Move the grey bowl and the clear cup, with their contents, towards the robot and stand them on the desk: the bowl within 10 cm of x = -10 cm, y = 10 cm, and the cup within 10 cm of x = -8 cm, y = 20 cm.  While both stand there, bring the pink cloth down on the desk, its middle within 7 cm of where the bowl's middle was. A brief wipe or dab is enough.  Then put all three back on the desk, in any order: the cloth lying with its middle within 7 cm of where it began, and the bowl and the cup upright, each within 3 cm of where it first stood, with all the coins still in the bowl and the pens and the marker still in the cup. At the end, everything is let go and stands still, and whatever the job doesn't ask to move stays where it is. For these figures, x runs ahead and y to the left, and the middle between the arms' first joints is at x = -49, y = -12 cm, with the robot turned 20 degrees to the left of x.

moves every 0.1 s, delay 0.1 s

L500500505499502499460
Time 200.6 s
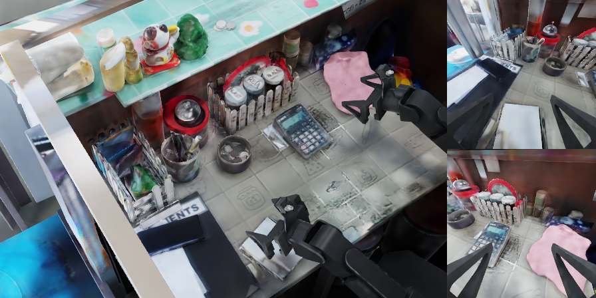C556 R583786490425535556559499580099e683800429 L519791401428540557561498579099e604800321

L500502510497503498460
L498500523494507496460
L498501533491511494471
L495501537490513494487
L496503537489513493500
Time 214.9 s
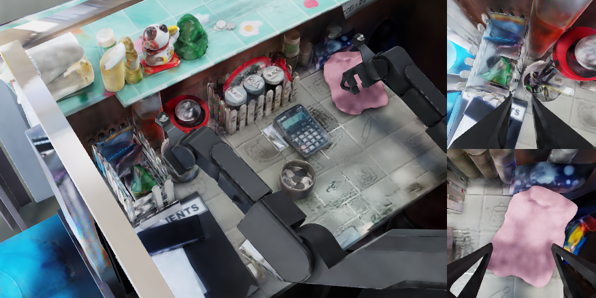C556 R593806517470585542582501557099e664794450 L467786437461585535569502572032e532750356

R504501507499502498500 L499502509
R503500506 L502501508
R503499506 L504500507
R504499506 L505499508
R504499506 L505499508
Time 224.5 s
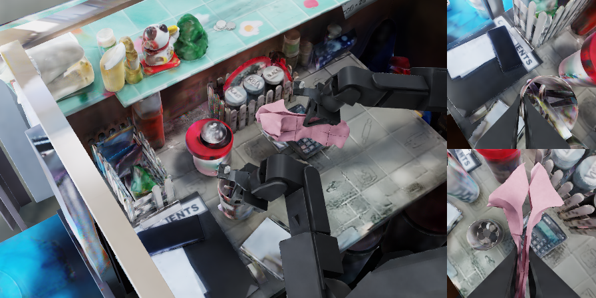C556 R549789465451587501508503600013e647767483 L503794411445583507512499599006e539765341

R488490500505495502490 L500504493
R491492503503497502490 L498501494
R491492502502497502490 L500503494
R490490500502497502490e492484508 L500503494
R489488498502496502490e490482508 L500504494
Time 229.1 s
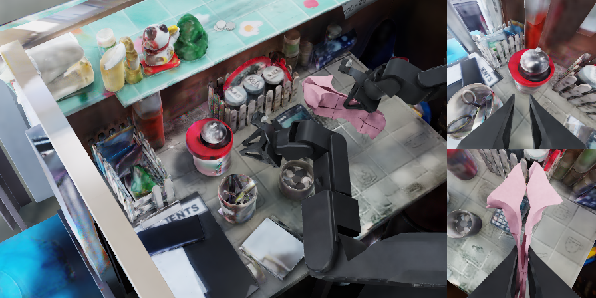C556 R578786478454586522545501589013e667755496 L509788446418553521525500597025e550770367

L499523507500498501500e524518508
R502502500 L501521506e522516507
R502502500e498490505 L503519503500498499500
R502501500e497489506 L501513503
R502498503 L501512504500499500500
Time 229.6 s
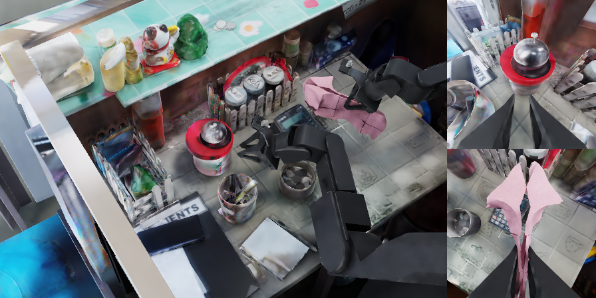C556 R578787478455586522545501589013e667752497 L508795449416550521524500597025e558776370

R500499502 L501512504
L504515505500500498500
L503514504500500499500
Re497490504 L503512503
Re497491504 L503509501
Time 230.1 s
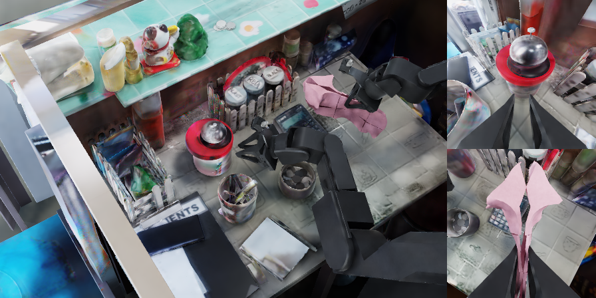C556 R578786478454586522545501589013e666750498 L507797451414547521524501597025e561777371

R501499501 L503506501
L503506501
L503506501
L503506501
L503505501
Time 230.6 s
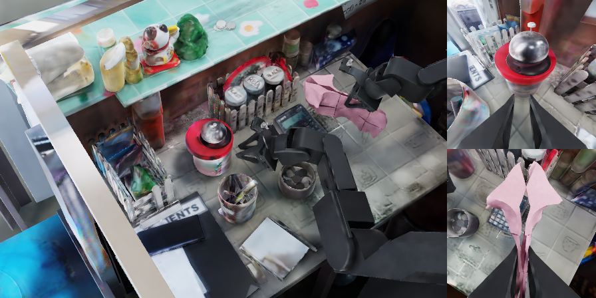C556 R578786479455586523545500589013e666748499 L507798451414547521524501597025e561777372

L502502501
L500501500
hold
hold
hold
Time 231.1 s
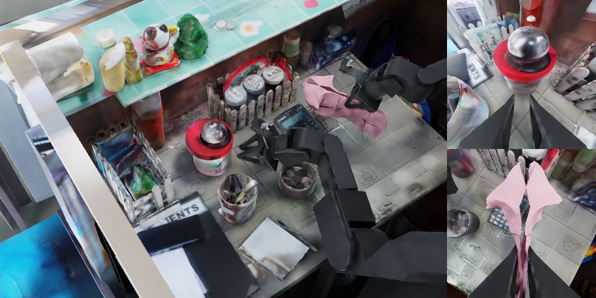C556 R578786478455586523545500589013e666748499 L508799451415548521524500597025e562778372

hold
L498507502500500500534
L495515503500500500534
L491525503499501499521
L488531503
L483522502499503500500
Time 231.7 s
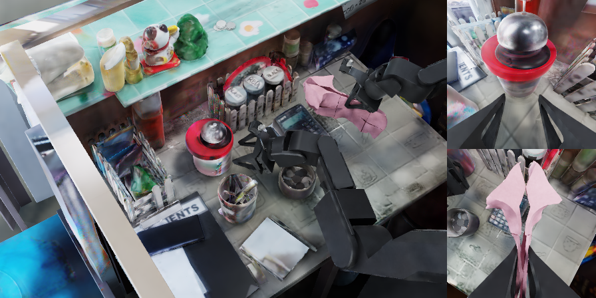C556 R578786478455586523545500589013e666748499 L506805454415547524526499596057e564778373

L483512506499506499500
L479499506499506501500
L474495505499506502500
L470492503499506502500
L468493500499505502500e477483497
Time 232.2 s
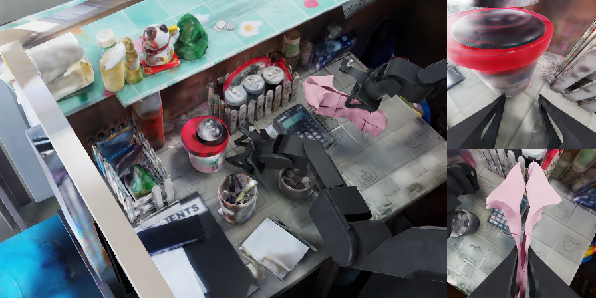C556 R578786478455586523545500589013e666748499 L502811461421550534539499592057e562776375

L469495501499504503500
L470494503497505504500
L475496505498505503500
L476495506499504503500
L481496501
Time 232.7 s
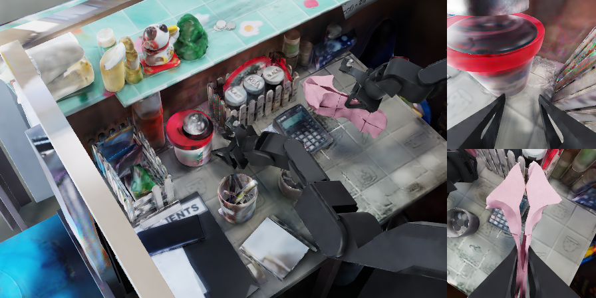C556 R578786478455586523545500589013e666748499 L493811466424549543549499587057e556770377

L484496501498501501500
L488496505499503501500
L487495506
L489494505500501501500
L490494506500502501500
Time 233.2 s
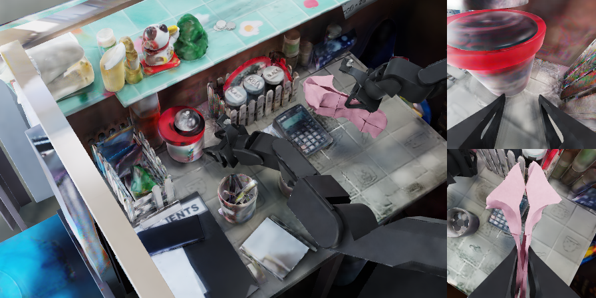C556 R578786478455586523545500589013e666748499 L488812468426549545552501585057e554765380

L490494506
L489494505500501501500
L489493505500502500500
L489493501
L490494498
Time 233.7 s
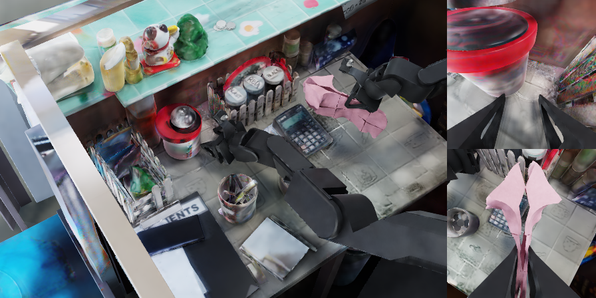C556 R578786478455586523545500589013e666748499 L487812471428549549556500583057e553762383

L491494497
L492494497
L492494497
L492494497
L492494497
L494494499
L495494499
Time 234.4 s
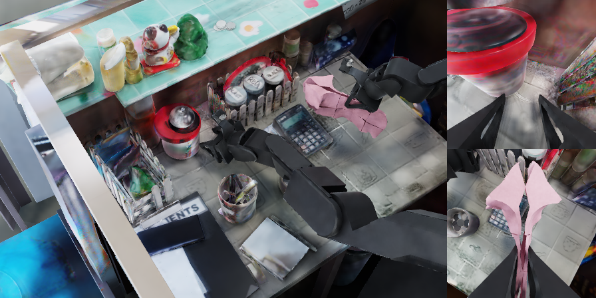C556 R578786478455586523545500589013e666748499 L487812471428550549556500583057e553761384

L496494500
L496494500
L496495499
L496495499
L497496499
L497497499
L498497500e497496500
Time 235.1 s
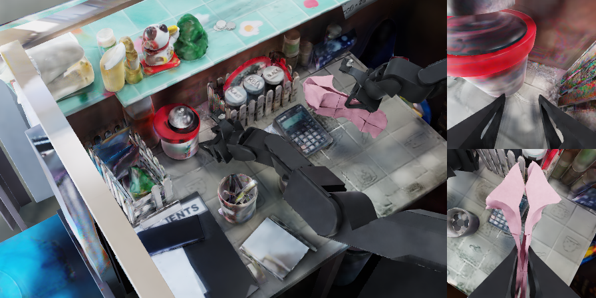C556 R578786478455586523545500589013e666748499 L486811471428550549556500583057e552761384

L499498500
L500499500498501503500
hold
L503503501
L503503502
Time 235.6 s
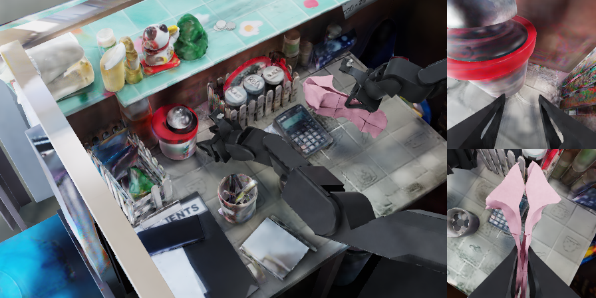C556 R578786478455586523545500589013e666748499 L485810471427549548555500583057e551760384

L503503501
L502503500
L502503500
L502503501
L506497497499501498500
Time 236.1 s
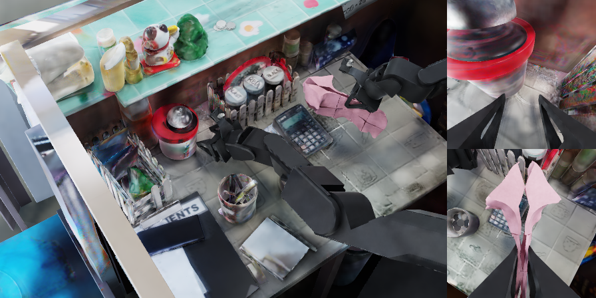C556 R578786478455586523545500589013e666748499 L485810471427548548556501583057e551760383

L510490493499501497500
L515477489500503497500
L521477483498504496500
L515477484500509497500
L507477487501513497500
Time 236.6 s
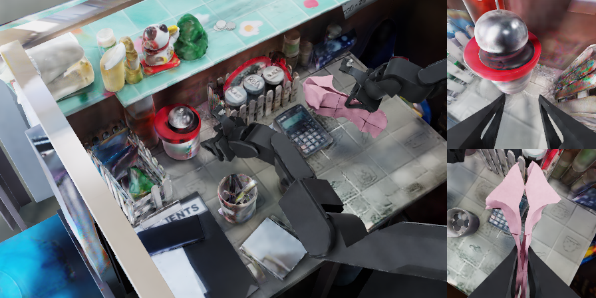C556 R578786478455586523545500589013e666748499 L489801465432555548557500582057e547763372

L493484482501515497500
L485491482502517497500
L486499484500509498500
L483499487501506498500
L488502493502509497500
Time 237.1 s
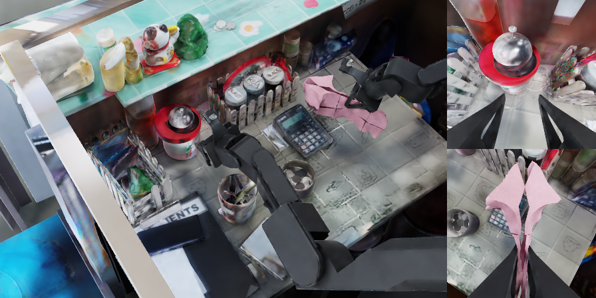C556 R578786478455586523545500589013e666748499 L486795460448557564576497565057e539761357

L483506488501506498500
L478509481500503498500
L485509486
L490508491500500498500
L493507495501502498500
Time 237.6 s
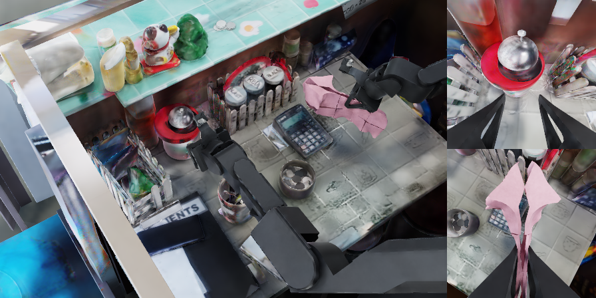C556 R578786478455586523545500589013e666748499 L482795458457556571583494555057e536757355

L490508493501502498500
L487508491500502498500
L487509489500502498500
L489508489
L493509490
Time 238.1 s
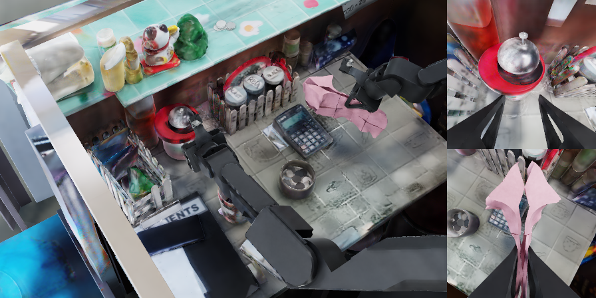C556 R578786478455586523545500589013e666748499 L479796458463554575587491549057e534755355

L498508494
L499507496
L499507495
L500506496
L500503498
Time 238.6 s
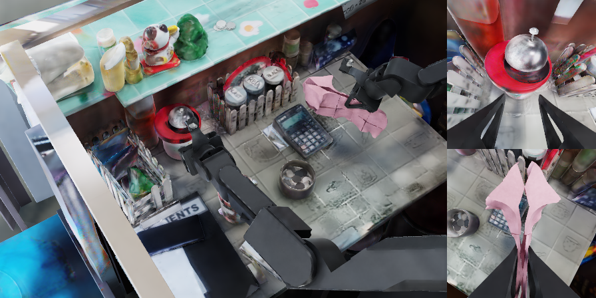C556 R578786478455586523545500589013e666748499 L478797457463555575586491550057e534754355

L499502498
L500502498
L500502498
L500502499
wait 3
L500501500500500500540
L500501500500500500540
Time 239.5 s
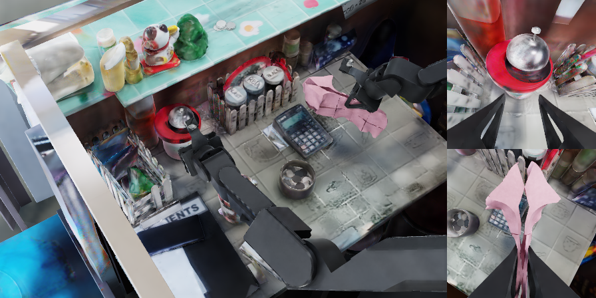C556 R578786478455586523545500589013e666748499 L478797456463555574586491550064e534754355

L501501500500500500529
L501500500500500500510
hold
L500498501
L500498501
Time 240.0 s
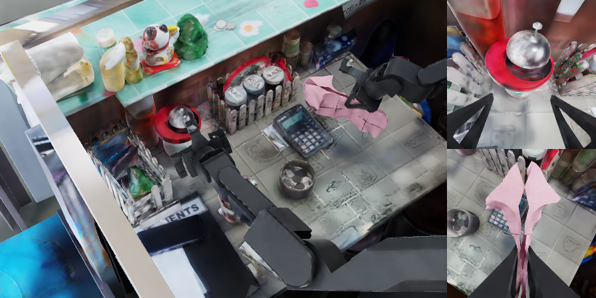C556 R578786478455586523545500589012e666748499 L478798456463556574586491550099e534755355

L500498501
L498503505
L496508507
L493517511499499501500
L496516521
L499513526
L497511521
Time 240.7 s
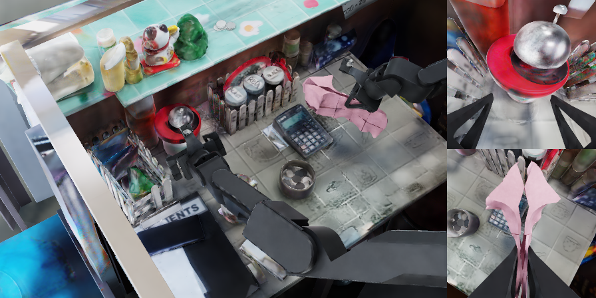C556 R578786478455586523545500589012e666748499 L474803459462553576586490551099e535752362

L496508514497498500500
L499507510496497500500
L506505512497498501500
L509504513
L509500512
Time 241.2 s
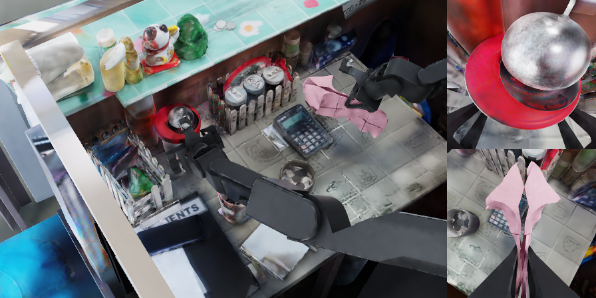C556 R578786478455586523545500589012e666748499 L473805464459554573584490554100e537746375

L510500513500501501500
L510499514500500501500
L512498516
L513498517500501501500
L514499518500500500500
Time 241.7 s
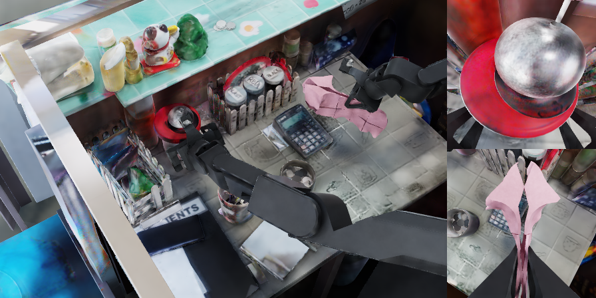C556 R578786478455586523545500589012e666748499 L473804465456554572582492557100e538746376

L515500518
L514499515
L511499512
L511499511
L510499511
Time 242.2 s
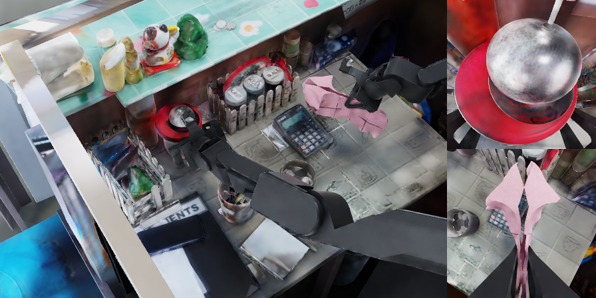C556 R578786478455586523545500589012e666748499 L474804467454554571581492558100e539746377

L510499511
L509499510
L507500508
L504500504
hold
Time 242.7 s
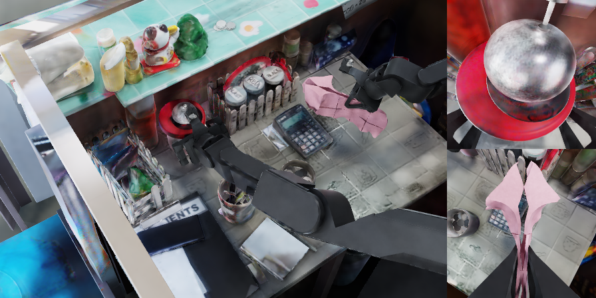C556 R578786478455586523545500589012e666748499 L476804470456554572582491557100e539746378

L498500498
L499500498
L498500498
L499500499
L497501497
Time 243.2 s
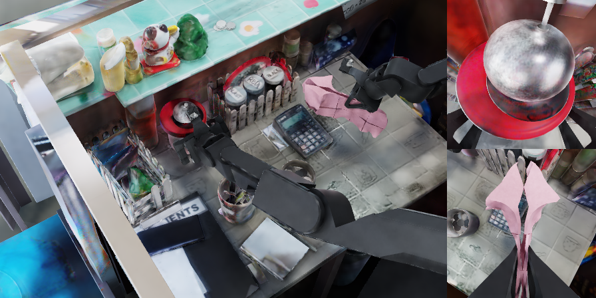C556 R578786478455586523545500589012e666748499 L477804471456554572582491556100e540747379

L497500497
L497500497
L497500498
hold
L498501497
hold
L500498502
L500498501
hold
L502500502
L504498505501499501500
L506498507
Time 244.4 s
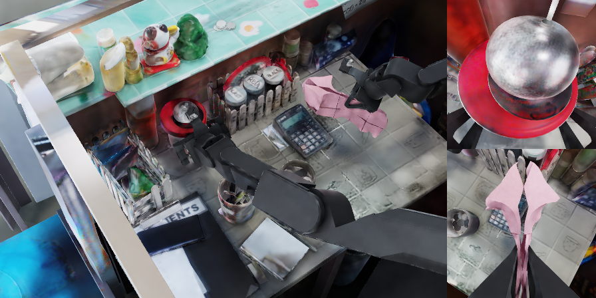C556 R578786478455586523545500589012e666748499 L476804470455554571582492557100e540747378

L510499509501500500500
L510496498499499500500
L512491491
L515481481500501501500
L513474473499500502500
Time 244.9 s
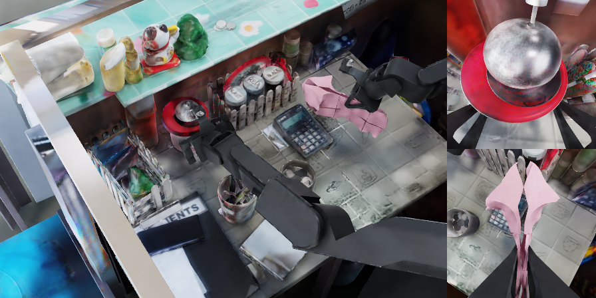C556 R578786478455586523545500589012e666748499 L480803468454557568580494560100e539753371

L518464474500498502500
L520463474498494500500
L525461473497491497500
L524460468497488496500
L520464469497489497500
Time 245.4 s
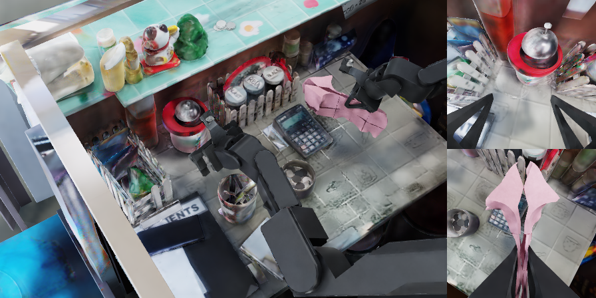C556 R578786478455586523545500589012e666748499 L487792451446565553569498572100e537760353

L518471471497491497500
L516479476497492498500e500502489
L517487474497491497500e502505489
L520495470498489494500
L515496472498491497500
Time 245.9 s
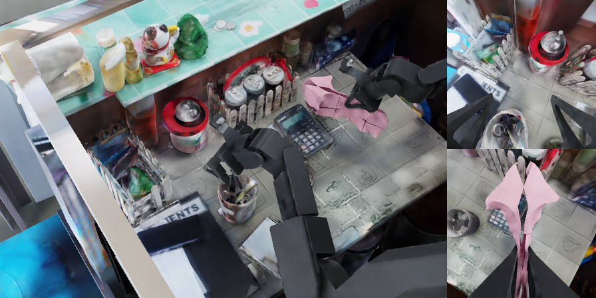C556 R578786478455586523545500589012e666748499 L495781436441572537552499585100e537761347

L514500471498491498500
L518507469498489496500
L519511472498491495500
L515510475498492496500
L512507477498493497500e492489489
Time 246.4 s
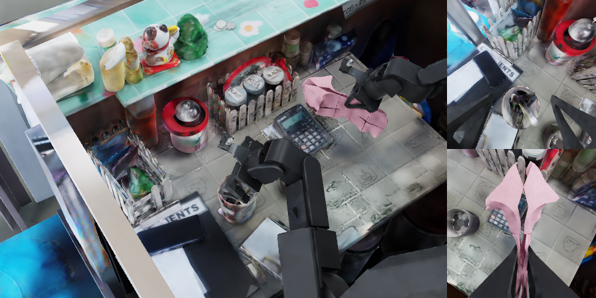C556 R578786478455586523545500589012e666748499 L501782422440577523534499594100e537761341

L511507480498495498500e491486490
L508504483497496499500
L504498489499496500500
L504499493
L503501492499498500500
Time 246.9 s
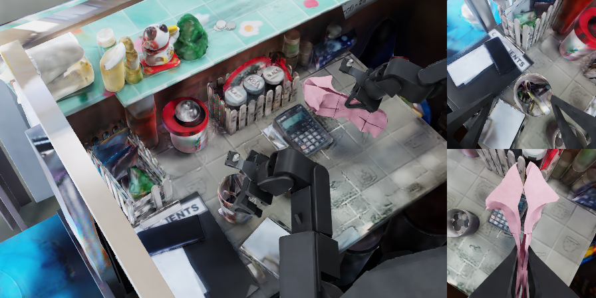C556 R578786478455586523545500589012e666748499 L506785413442580515524500597100e534758338

L502501491499497499500e492487497
L502500492
L501498492499499500500
L503501491499498499500e490482498
L502500494
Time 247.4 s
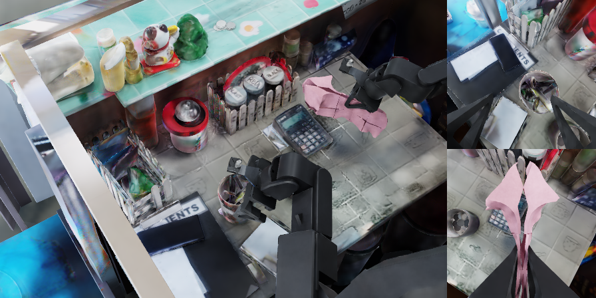C556 R578786478455586523545500589012e666748499 L507786410442581512519500598100e532754338

L499496498
L500499498
L500500498
hold
L500500498
L499499498
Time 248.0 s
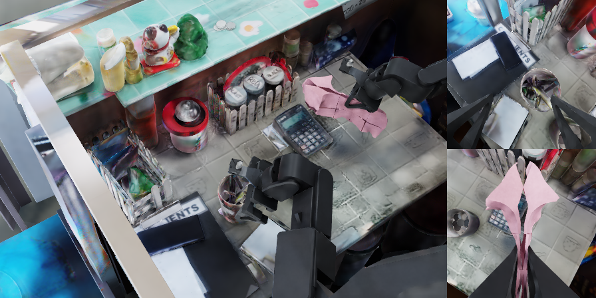C556 R578786478455586523545500589012e666748499 L508786409443581511519501598100e530751338

L499499499
hold
hold
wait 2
R493499497500497500490 L500500500500500500460
R486500494500495500490 L500500500500500500460
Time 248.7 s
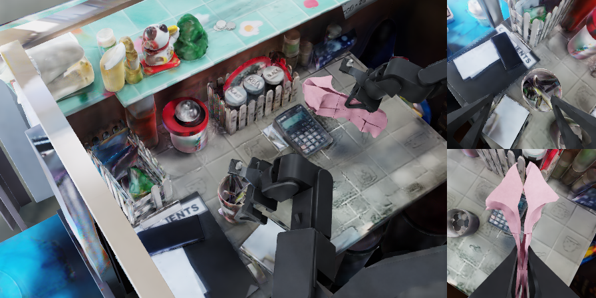C556 R578786478455586522544500590012e665748499 L507786409442581511519501598093e530750338

R474499489500491500490 L500500500500500500460
R464502484500488500490 L500500500500499500463
R465502484500489500490 L500500500500499500479e495490502
R467503485499490499490 L499499500500500500493e495489502
R466504486499489499490 L498497500
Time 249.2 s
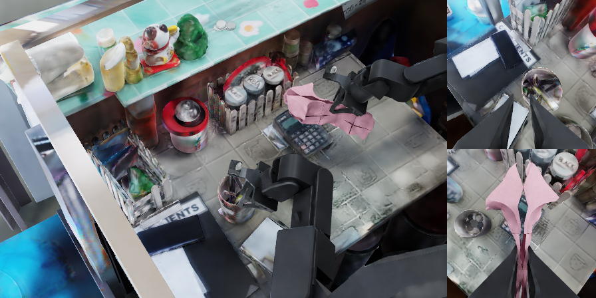C556 R567786473451586515528500596012e657748498 L508786409443582510519500598028e529749338

R464503486500489500490
R464503486500488500490 L501502499
R464505486500488499490
R465505488500490499490
R464505488499489499490 L501502500
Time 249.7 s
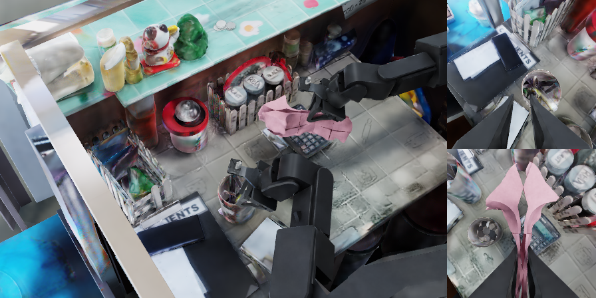C556 R550786466448586503505499600012e646746496 L507786409442581511519500598028e529748338

R463507489500487499490
R466507494500490499490
R466508494500490499490 L497504501
R464510493500489499490 L494509502
R466510495500491498490e469496484 L494511501
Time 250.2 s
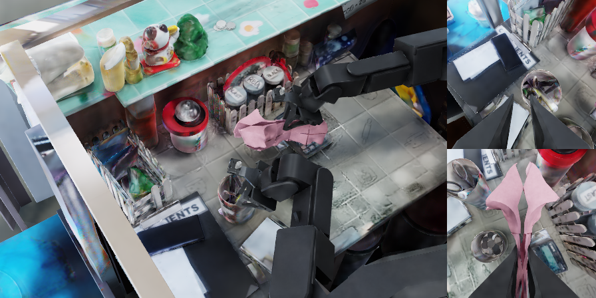C556 R535788461449585490481500598012e633743492 L506786409441580511520501598028e529749338

R465510495500490499490 L493520499
R464511495500489499490 L492521503
R467509500501492499490 L494521504
R469515499501493499490 L496520505
R472526497500492498490 L495519504
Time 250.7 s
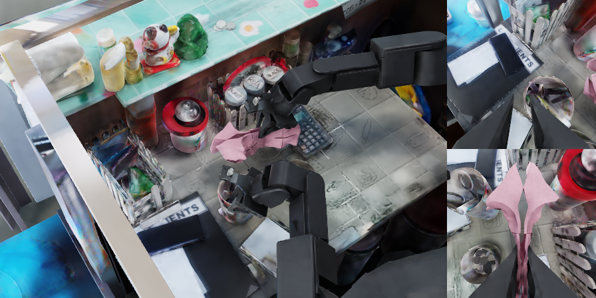C556 R519791457451585479461500592012e618739484 L502792409441580511519501598028e533756336

R481524500501496497490 L497514503
R487527502501501497490 L501510503
R491529502 L502505504
R493531502501503498490 L503503505
R497528495 L502504504
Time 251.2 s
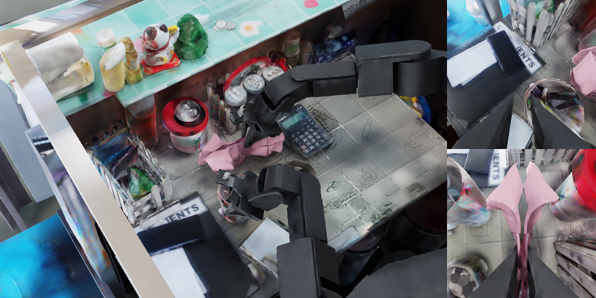C556 R511802457452585477456500590012e607737475 L500795409441580510519501598028e535759336

R500527494 L502503505
R502527496 L502504503
R504527498501500497490 L502503501
R507529500502500496490 L501502500
R510528501502501495490 Le504506499
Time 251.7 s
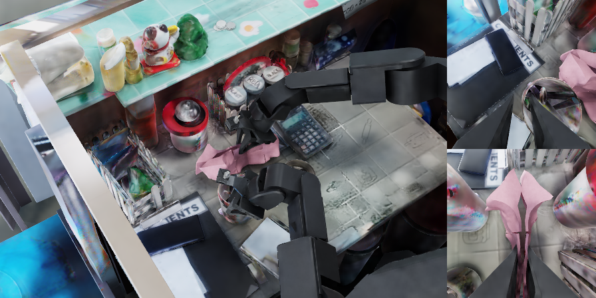C556 R508806455450583475455499589012e603738470 L501796410442581510518501598028e535760337

R515528503502502494490 Le504506499
R518527505501502495490
R514516505
R510505506 L499498499
R508503502 L499498499
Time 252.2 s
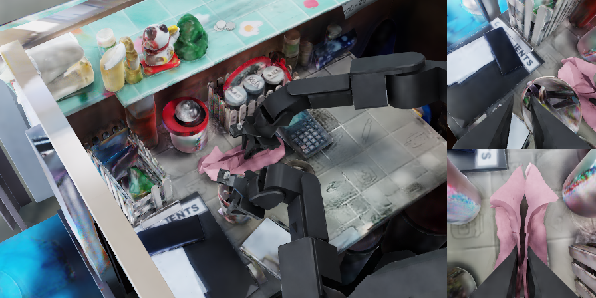C556 R512814457453586477457500590012e604741470 L501797410443581511518500598028e536761337

R505502498
R504505497
R503505496
R503505497
R503505497
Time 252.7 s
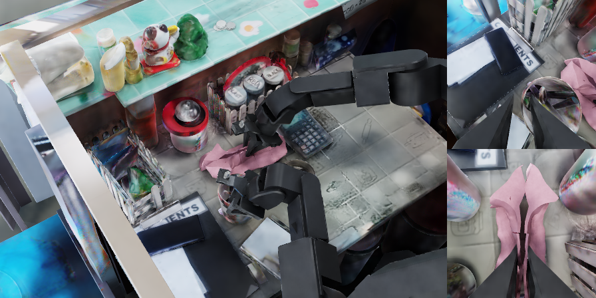C556 R513813458453585478457500590012e606741472 L501796410442581511518500598028e536761337

R503505497
R502504498
R501502498
hold
hold
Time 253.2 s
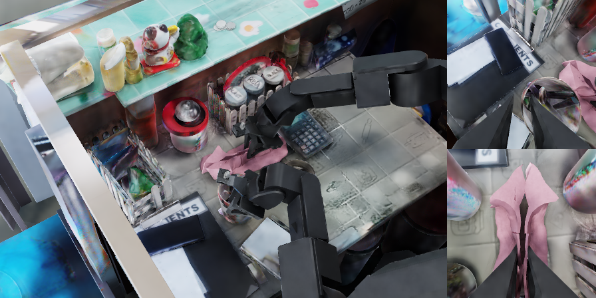C556 R513814457453586477456500590012e606742472 L501796410442581511518500598028e536761337

R500491499 L500501500500500500472
R501483498 L500500500500500500472
R500469498 L500500500500500500485
R498459499 L500500500500500500494
R495451498499499503490 L500500500500500500494
